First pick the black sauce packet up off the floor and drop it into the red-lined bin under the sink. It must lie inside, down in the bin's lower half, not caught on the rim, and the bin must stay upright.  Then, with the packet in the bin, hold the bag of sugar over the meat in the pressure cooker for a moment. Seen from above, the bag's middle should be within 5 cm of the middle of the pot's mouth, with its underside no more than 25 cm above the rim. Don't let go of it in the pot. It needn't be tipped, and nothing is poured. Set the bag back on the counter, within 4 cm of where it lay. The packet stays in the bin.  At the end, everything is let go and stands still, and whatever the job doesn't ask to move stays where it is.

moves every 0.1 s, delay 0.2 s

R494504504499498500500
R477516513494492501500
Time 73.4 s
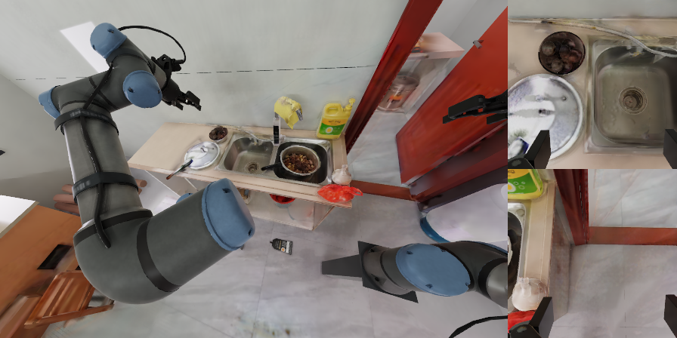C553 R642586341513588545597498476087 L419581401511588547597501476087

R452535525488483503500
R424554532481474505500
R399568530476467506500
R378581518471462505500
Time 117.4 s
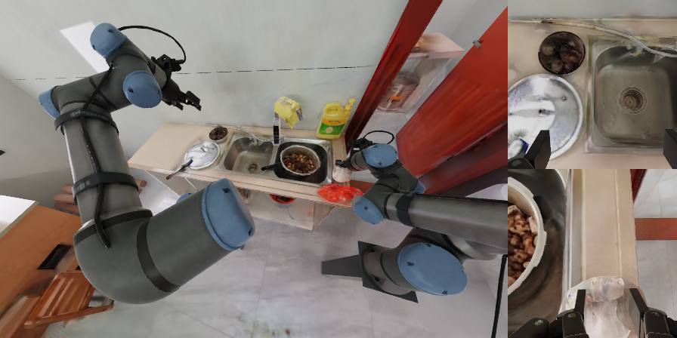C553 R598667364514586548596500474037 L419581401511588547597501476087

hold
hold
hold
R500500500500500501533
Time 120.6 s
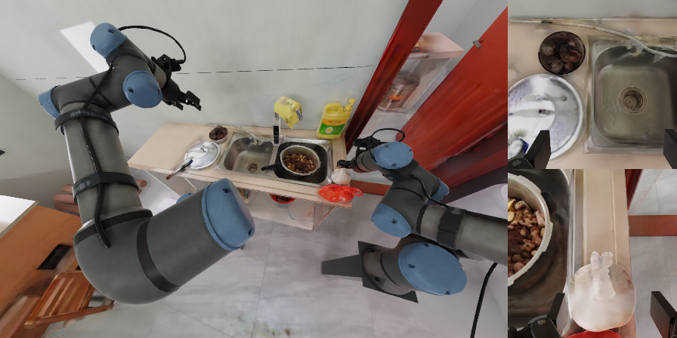C553 R595656355513587548596500474069 L419581401511588547597501476087

hold
hold
hold
hold
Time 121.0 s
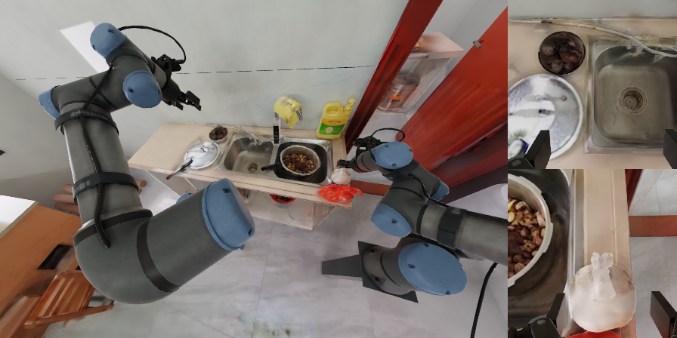C553 R595655355513587548596500474069 L419581401511588547597501476087

hold
hold
hold
hold
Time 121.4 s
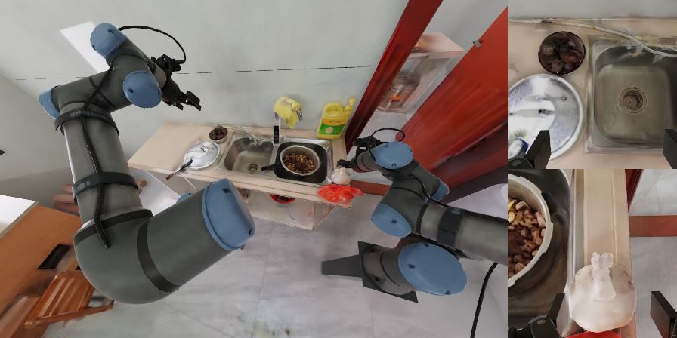C553 R595655355513587548596500474069 L419581401511588547597501476087

done
